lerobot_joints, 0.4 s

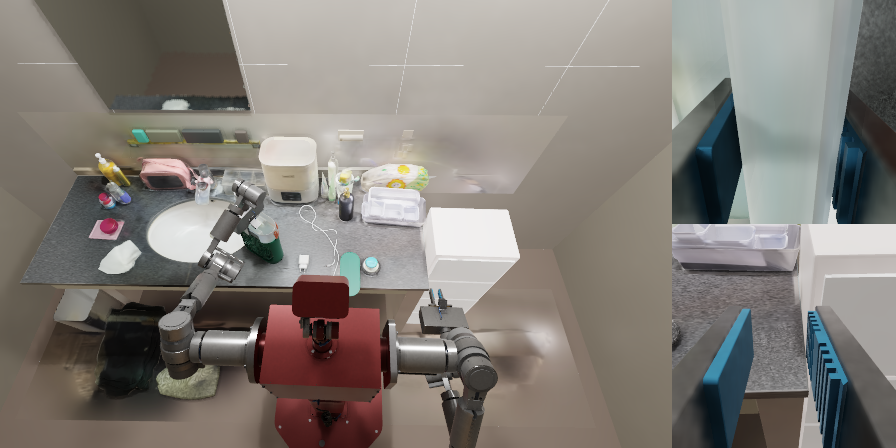R joints 47 -94 80 122 -34 -13 -154, 285 -383 205, 93 1 -38, 0 -100 -1, 22. L joints -145 -91 122 -65 -21 113 93, 521 329 229, 5 9 -99, -85 53 0, 25. Camera -191 -41 1434, 53 2 -85, 4 -100 0
{"right_j1.pos": 47.3, "right_j2.pos": -94.1, "right_j3.pos": 80.1, "right_j4.pos": 122.0, "right_j5.pos": -33.6, "right_j6.pos": -13.3, "right_j7.pos": -153.7, "right_grip.pos": 30, "left_j1.pos": -144.8, "left_j2.pos": -90.5, "left_j3.pos": 121.8, "left_j4.pos": -64.7, "left_j5.pos": -20.9, "left_j6.pos": 112.6, "left_j7.pos": 93.1, "left_grip.pos": 34}

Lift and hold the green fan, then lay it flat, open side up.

{"right_j1.pos": 47.3, "right_j2.pos": -94.1, "right_j3.pos": 80.1, "right_j4.pos": 122.0, "right_j5.pos": -33.6, "right_j6.pos": -13.3, "right_j7.pos": -153.7, "right_grip.pos": 28, "left_j1.pos": -146.0, "left_j2.pos": -90.6, "left_j3.pos": 121.6, "left_j4.pos": -64.6, "left_j5.pos": -21.3, "left_j6.pos": 113.6, "left_j7.pos": 93.1, "left_grip.pos": 0}
